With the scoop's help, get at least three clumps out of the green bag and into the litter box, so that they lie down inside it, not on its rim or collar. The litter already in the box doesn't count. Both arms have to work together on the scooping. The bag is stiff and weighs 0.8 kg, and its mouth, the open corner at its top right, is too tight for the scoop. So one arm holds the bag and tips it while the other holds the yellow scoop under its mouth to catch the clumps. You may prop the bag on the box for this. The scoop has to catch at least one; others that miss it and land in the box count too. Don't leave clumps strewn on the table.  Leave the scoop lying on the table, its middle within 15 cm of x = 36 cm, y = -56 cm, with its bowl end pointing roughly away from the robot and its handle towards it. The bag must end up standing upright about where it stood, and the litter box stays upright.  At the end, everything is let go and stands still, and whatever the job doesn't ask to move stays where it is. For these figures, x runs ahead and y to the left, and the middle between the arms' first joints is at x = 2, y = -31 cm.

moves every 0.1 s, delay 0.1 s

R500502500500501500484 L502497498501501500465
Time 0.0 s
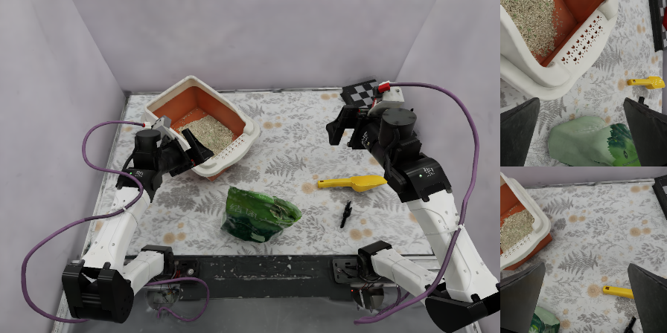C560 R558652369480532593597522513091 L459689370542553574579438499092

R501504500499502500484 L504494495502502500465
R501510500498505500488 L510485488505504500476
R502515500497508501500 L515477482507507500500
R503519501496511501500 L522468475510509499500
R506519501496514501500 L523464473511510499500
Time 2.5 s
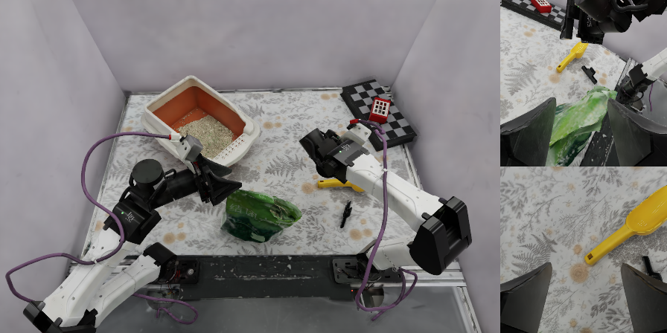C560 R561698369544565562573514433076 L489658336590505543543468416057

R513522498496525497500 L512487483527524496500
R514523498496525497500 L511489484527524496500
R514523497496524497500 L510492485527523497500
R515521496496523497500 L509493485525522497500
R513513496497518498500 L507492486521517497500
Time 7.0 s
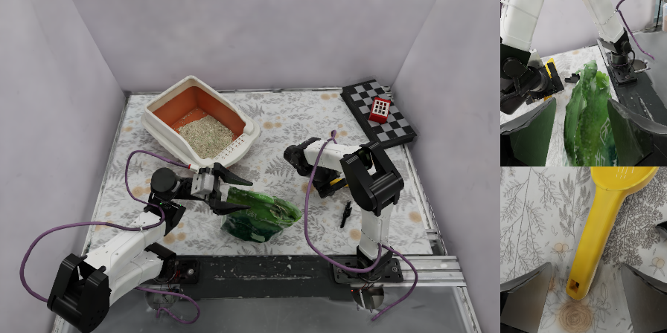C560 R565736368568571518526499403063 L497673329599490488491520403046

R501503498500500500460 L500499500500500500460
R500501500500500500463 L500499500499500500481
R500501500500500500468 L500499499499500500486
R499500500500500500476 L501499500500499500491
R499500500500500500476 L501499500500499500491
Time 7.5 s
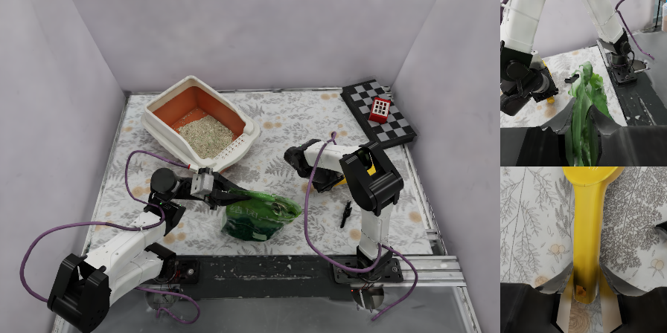C560 R565737368568571518526499403025 L497673329599490488490520403010

R500500500500500500476 L500499501500499500491
R500493500 L500493501499499499491
R500486500 L500486501499499497491
R500467500 L501474500499499495491
R500448500 L501461500499499493491
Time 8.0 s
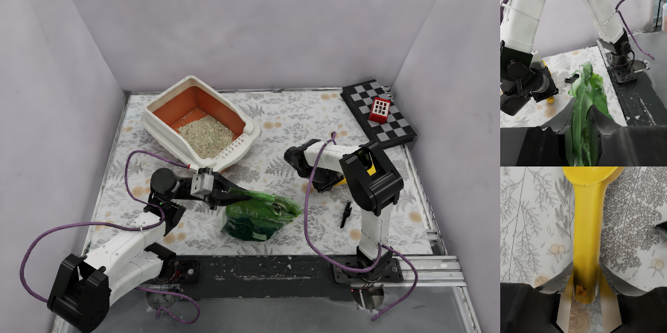C560 R565736368568571518526499403025 L497673329599490488490519402010

R499431501 L500445500501500493491
R500422499 L500429501504499493492
R503433495 L500425500507499492492
R506449490497500499490 L499427499512499491492
R507468488496500498490 L498441498514498491492
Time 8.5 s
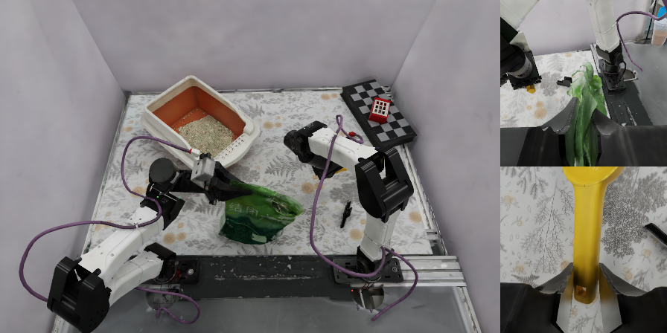C560 R563717371567572520526503403025 L498665330599490489490507401009

R506479490497500499490 L497453497513498491492
R504483493 L497460496513498492492
R503484496 L497460496514498491492
R502485497 L497459496515498491492
R502485498 L497457496516498490492
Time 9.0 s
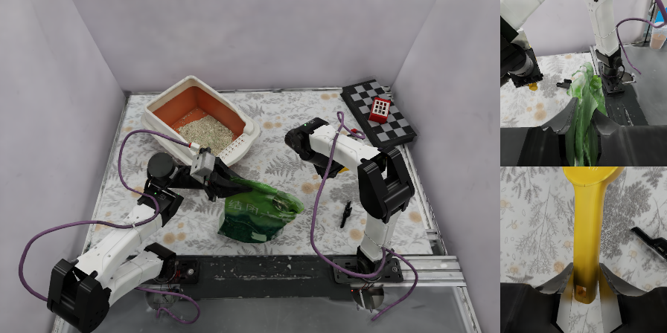C560 R565714369569571517526498403025 L498662330599491489489505401009

R501486498 L497458497516498490492
R500490499 L498465498514498491492
R500496499 L499477500510498493492
L500487502507498495492
R499503500 L500493503505498496492
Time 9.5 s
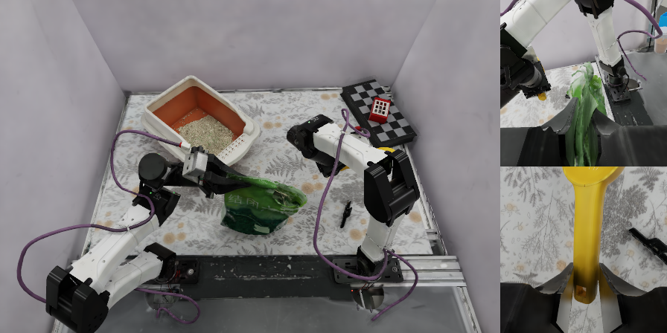C560 R565710368568571518526501403025 L497653328598486488490516402009

R499503500 L500495503504498497492
R499503500 L501497503503498498492
R499503500 L501499504
R499503500 L501502503
R499503500 L500504502
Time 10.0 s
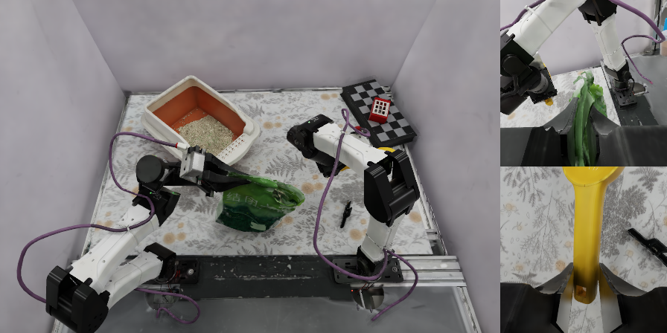C560 R565710368568571518526500403025 L497651329598483489492520402008

R499503500 L501504501
R499502501 L501504501
R499502501 L501504501
R499502501 L500504502
R499502501 L500504501
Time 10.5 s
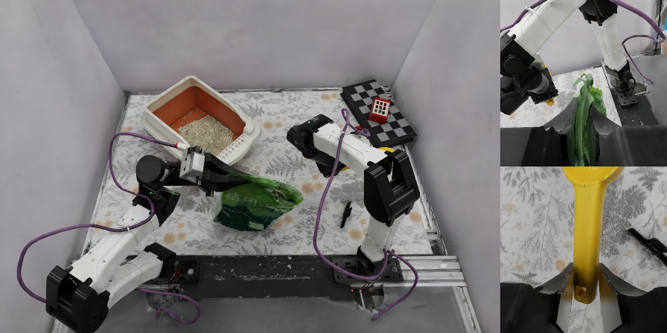C560 R565710368568571518526500403025 L497651329598483489493520402008

R499502501 L500504501
R500502501 L500503500
L500503500
L500502499
hold
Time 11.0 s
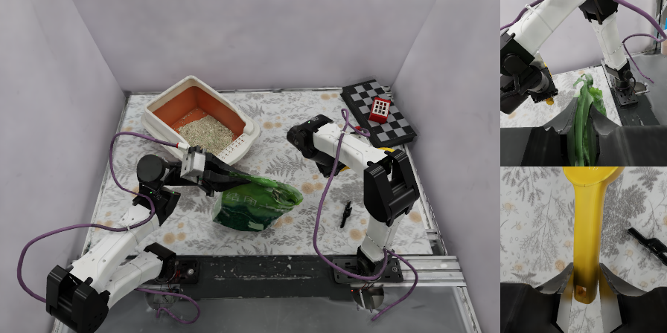C560 R565710368568571518526500403025 L497651329598484489493520402008

hold
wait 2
R500500499500498500490
R500501499500497500490
R500501498500493502490
R501502496500489503490
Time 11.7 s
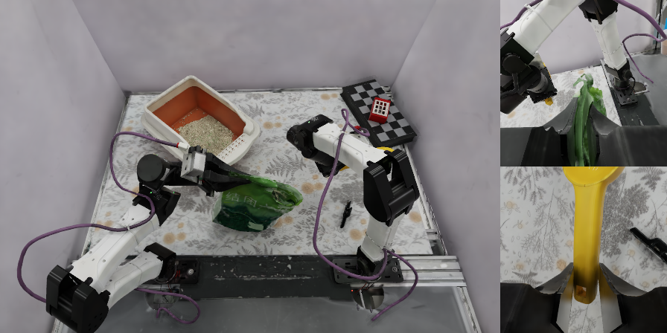C560 R565711369567572519527500404025 L497651329598484489493519402008

R501501495502483505490
R500497496504479508490
R498496499505476509490 L500497500
R496497501505474510490 L500493500501500500493
R494500503505472510490 L500481500504498501493
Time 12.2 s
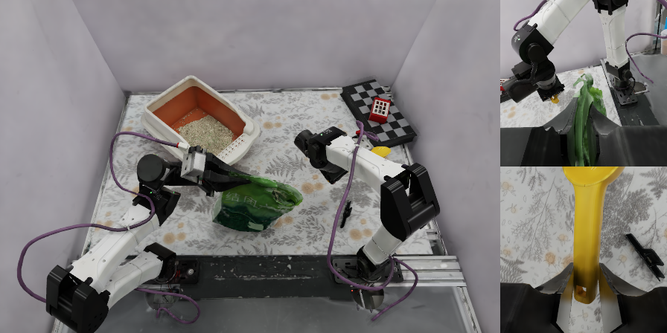C560 R567712365558575531546501411025 L497651329598484489493519402008

R493502503505471510490 L500469500506497501493
R492501504505473510490 L500453500510495501493
R491499506506474509490 L499443500513493500493
R490498508505478508490 L499449500512493500493
R490499507505478508490 L498453502513492501493
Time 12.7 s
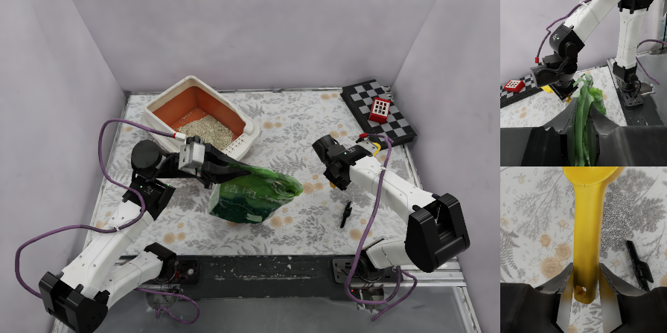C560 R568714362537580547571508430025 L498638330599486494497527404008

R490499506506477509490 L498457504513491502493
R490498505506479508490 L499465505512492503493
R490497504507477509490 L498467508515491502493
R488496506507475510490 L496471512519490502493
R489498504507472511490 L494477516522488502493
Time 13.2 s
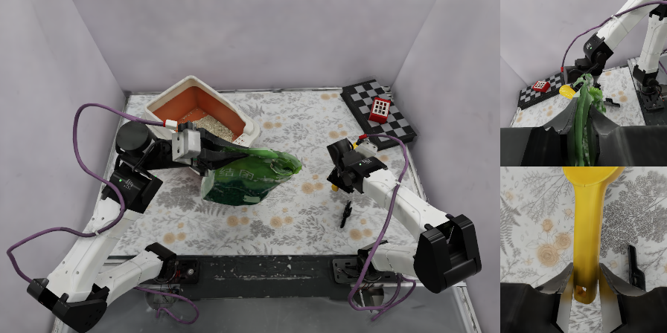C560 R568716361521582553583513446025 L497627333599490504507534406008

R488497504507471511490 L492479517526488501493
R486496505508469512490 L491482518529488500493
R485495505509468512490 L490481518531489499493
R485495504509467512490 L489478517534489499493
R484494504510466512490 L488478517536489499493
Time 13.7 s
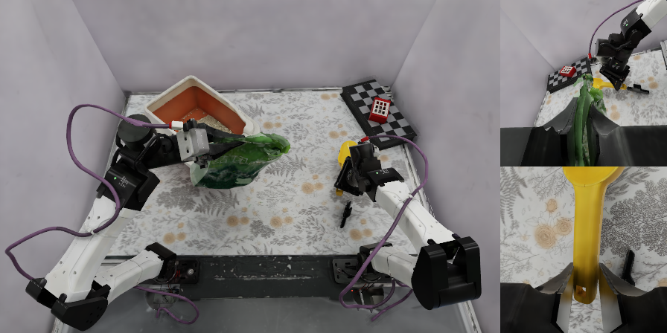C560 R569718358496584555592524470025 L495627341598495519519546413008

R483493504511466513490 L488478517537489499493
R484494503511466513490 L488476516538489499493
R484494502511466513490 L488470515541490498493
R484495501510465512490 L488463514544490498493
R484496500510465512490 L488458513547490498493
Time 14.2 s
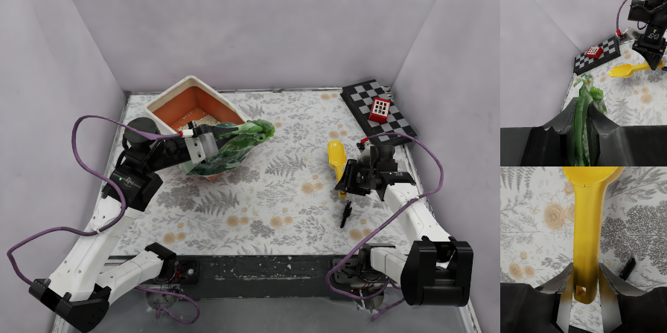C560 R568719357469580552593536499025 L491634351594498535529559425008

R485495499510465513490 L488454511549490498493
R486493498511466513490 L491458506551491499493
R486489499511466513490 L495463500552491501493
R486487500512469513490 L502472490551494503493
R487486500511471513490 L509478482549496505493
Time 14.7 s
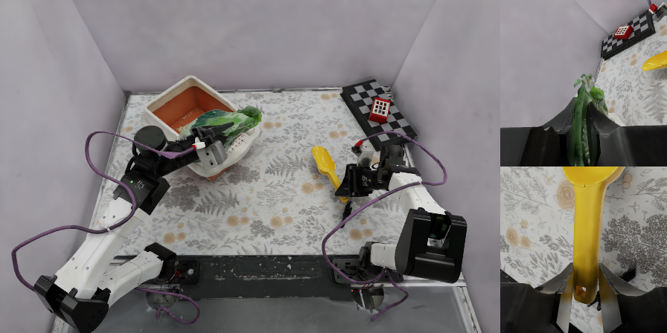C560 R568723355443573537582547533025 L489643360587497549534576444008

R488487499510476512490 L512476477547499505493
R489488499509479511490 L512475476546499505493
R489488499508482511490 L512477479544499505493
R489488499507484510490 L510480484542498505493
R490487500506488510490 L510487487540497506493
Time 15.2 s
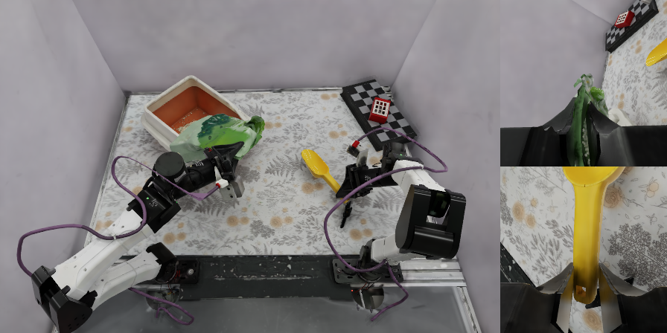C560 R567723353432568526570551551025 L495654353588499547524587457008

R490487501506491509490 L511493490538496507493
R491487502506493509490 L510496490535495508493
R491487503505495508490 L510501492533495509493
R491488504504497508490 L511506493532495511493
R491487505504498507490 L511507495530495511493
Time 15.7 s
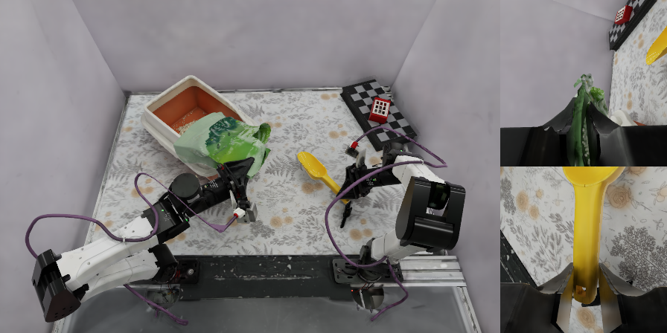C560 R567723353428566521564551558025 L501664347589500546514595473008

R491487505504499507490 L514512494530496514493
R492489505504499506490 L515516494529496517493
R493491503503499505490 L512509495527497515493
R495494502502499504490 L512512496526498517493
R497496501 L512513496525498518493
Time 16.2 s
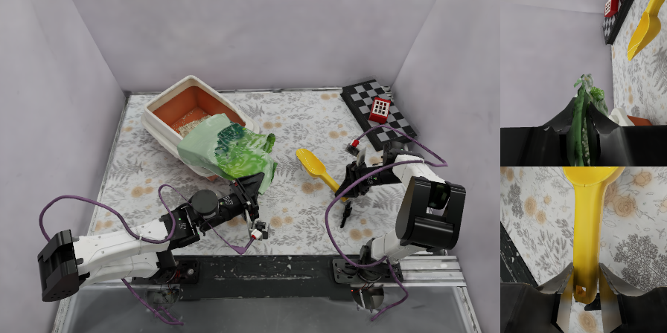C560 R565720354424561522560553560025 L508677342588509547498599485009

R499498501 L511508496524499516492
L511511497520500515492
L511508498516501513492
L511509498514501512492
L512510497512502512492
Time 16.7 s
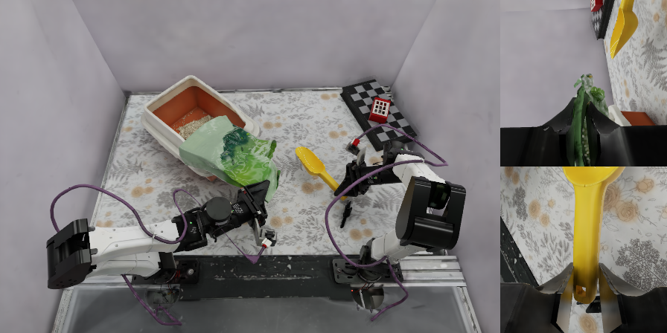C560 R565720354423560522559553561025 L511685342585517550486598490009

L509504497511502510492
L509502497509502508492
L509500497507502506492
L510501497506503506492
L510501497504503505493
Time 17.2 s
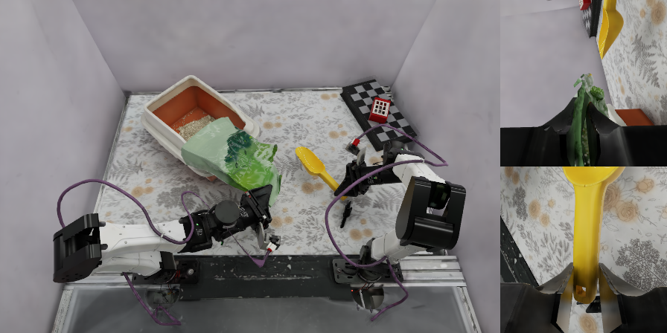C560 R565720354423560522559553561025 L512690341583523551479597491008

L510502496503503505493
L510503495502503505493
L510505495501503505493
L509505494501504505493
L508505494501504505493
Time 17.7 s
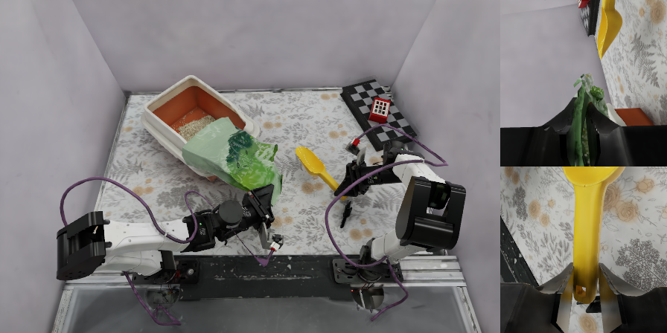C560 R565720354423560522559553561025 L513690342582524552478597490008

L508505493501505505493
L508505493501505505493
L508505493501505505493
L507505493502505505493
L507505493502505505493
L506505493502505505493
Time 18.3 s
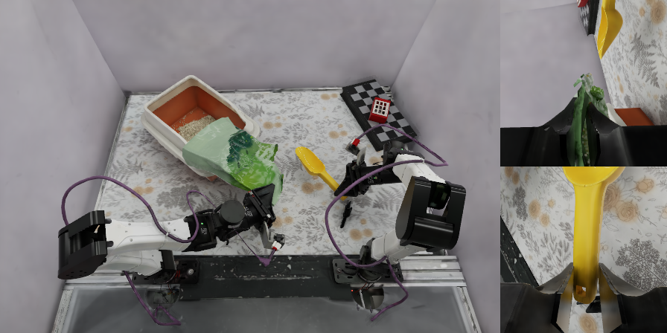C560 R565720354423560522559553561025 L514690342581524553477597490008

L505505494502505504493
L504504495502504503493
L503502496502504502493
L503501497501504502493
L502500497501503501493
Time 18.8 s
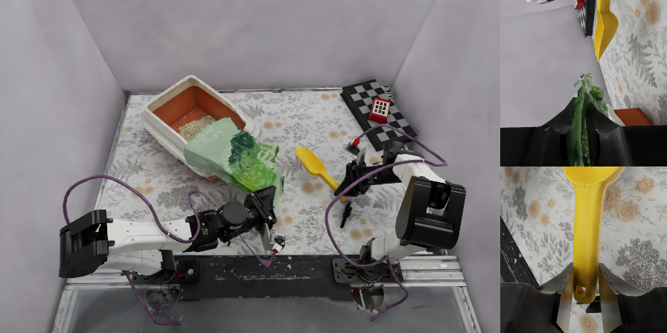C560 R565720354423560522559553561025 L515692341582527551474596491008

L501499498
L500498500
L499497501
L499497502
L499497502
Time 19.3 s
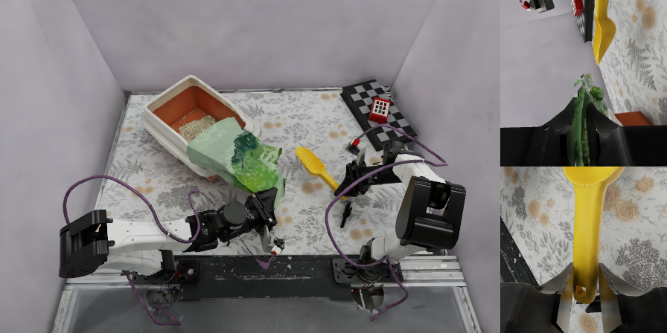C560 R565720354423560522559553561025 L515692340583528549472596492008

L499498502
L499498502
L499497502
L499498502500499500493
L499499502499499501493
L500501501496500503493
L500503500493501506493
L499503500489503509493
L498504500486504512493
R497501499 L497503501484504514493
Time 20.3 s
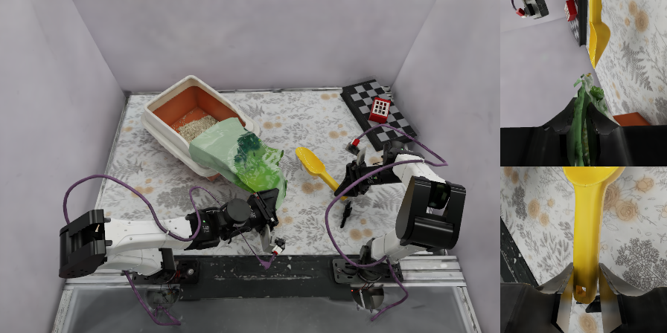C560 R565720354423560522559553561025 L517692339582537544465593488008

R495502499500499499490 L495502500483504516493
R488506497500498499490 L495503500482505517493
R482509496499497499490 L495505501482505519493
R472514494499495498490 L494507502483504520493
R467517492498495498490 L493508502483504521493
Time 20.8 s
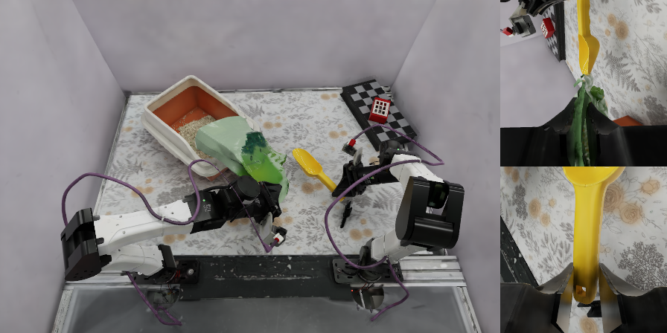C560 R562721353423561519558553562025 L518688340578555530451584476008

R463519493499495497490 L492509501484505522493
R464518495500496497490 L492509500484505522493
R474513500502498498490 L490511498488504518493
R478511502502499499490 L490512498489503517493
R480510503502500499490 L488511498489502516493
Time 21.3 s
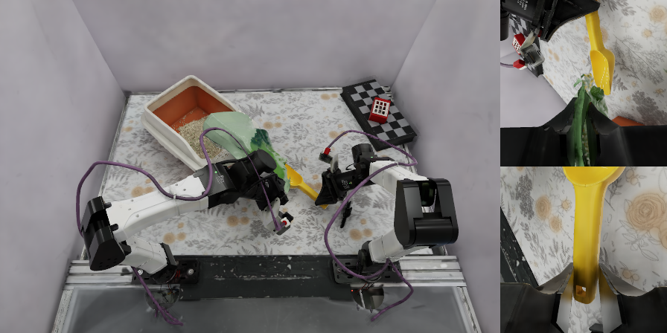C560 R549727350424564509553554566025 L519686342567572516434568469008

R479512500501499499490 L490509500489500515493
R482511498 L490510500491500513493
R486511498499500499490 L489513499491500513493
R489510499 L489513499491500513493
R488510498500500499490 L490512500491500513493
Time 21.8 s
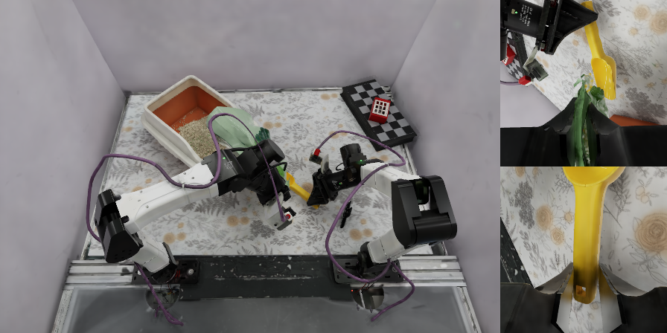C560 R543729350424565507552553568025 L519685342559580508426558467008

R489510497500499499490 L490513500491500513493
R491509497 L490514500491500512493
R491509498 L490513500490500513493
R491508498 L491513500489500514493
R493507497 L490514499490500514493
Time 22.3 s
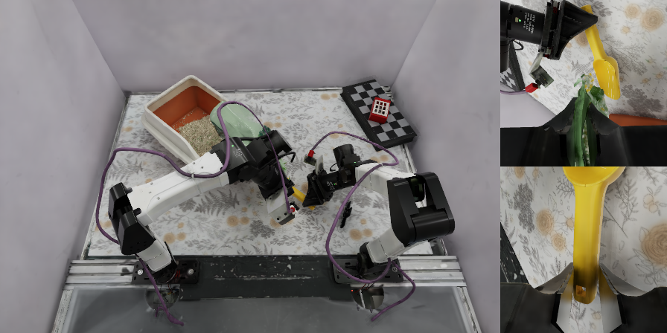C560 R539731350425566506551552568025 L520684343552586501420549466008

R495506497 L489515498491499513493
R497506498 L487516495492499511493
R498505498 L487515495493498509493
R498505497 L488515495493497508493
R498505496 L489514496493496507493
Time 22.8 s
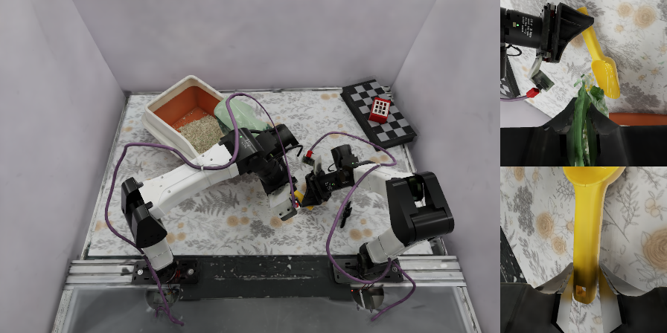C560 R539731350425566506551552568025 L520684344547588498416544468008

R498504497 L489514496493496506493
R499502500 L489514496493496506493
R499500502 L490514496494496506493
L490513497494496505493
L491512497495496505493
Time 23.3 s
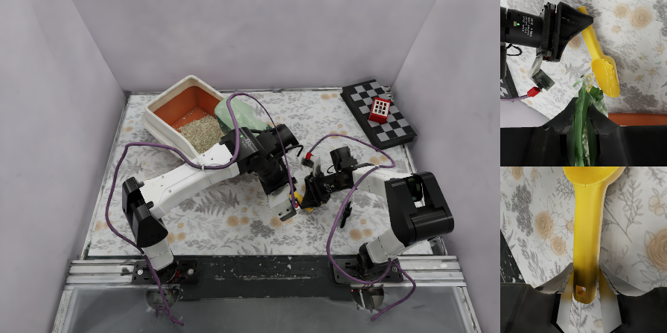C560 R538733349425566507552552568025 L520684343546589497415542467008

L492511499495496504493
L493510499496496504493
L493509499497496504493
L493509499497496504493
L493509499497496504493
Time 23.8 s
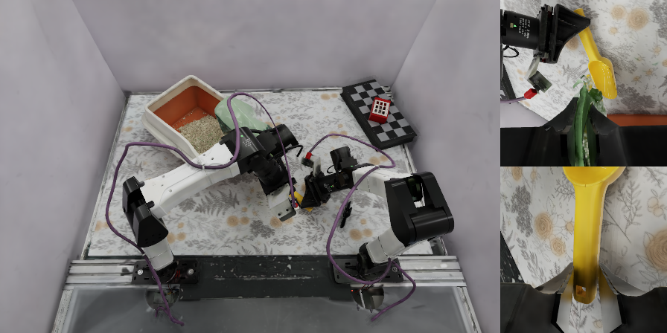C560 R538733349425566507552552568025 L520685343545589496415541467008

L494509499497496504493
L494508498497497503493
L495506498497497502493
L496504497497498501493
L501496496
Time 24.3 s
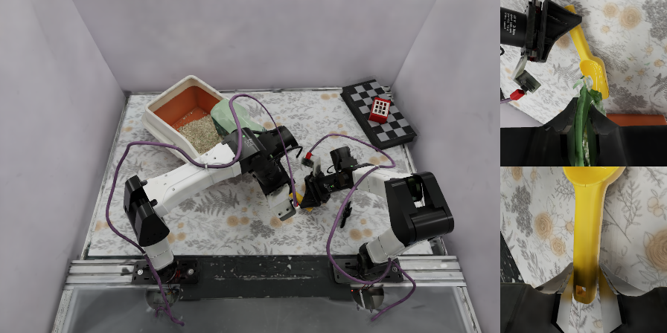C560 R538733349425566507552552568025 L518688344542591496415537463008

L503495495
L502495495
L502495496
L502495496
L502495496
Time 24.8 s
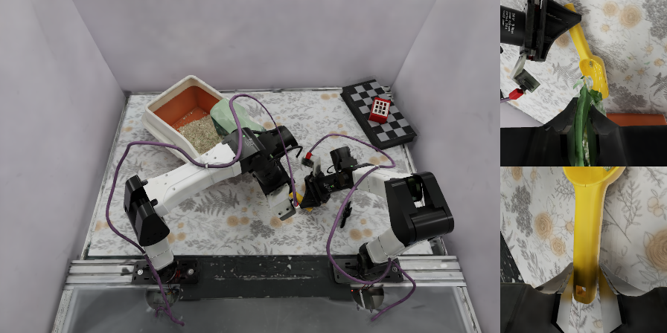C560 R538733349425566507552552568025 L517688344542591496415537463008

L502495496
L502495496
L502495497
L501495497
R499499500500499499490 L501496498
R498498502 L502497497500500499493
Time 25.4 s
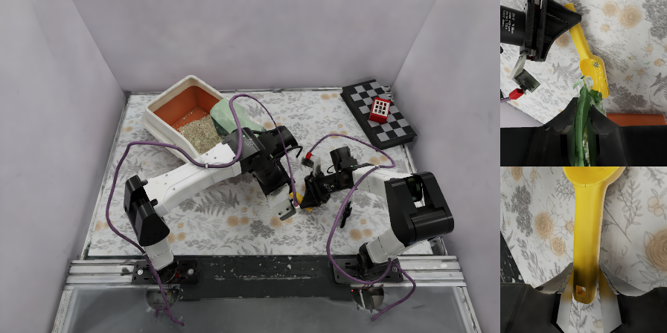C560 R538733349425566507552552568025 L517688344542591496415537463008

R497497503501498499490 L502501496501500500493
R496495507 L503504496503500501493
R497495508 L503509494505500502493
R497495509 L504514493506501504493
R498495509503500500490 L504517493508501505493
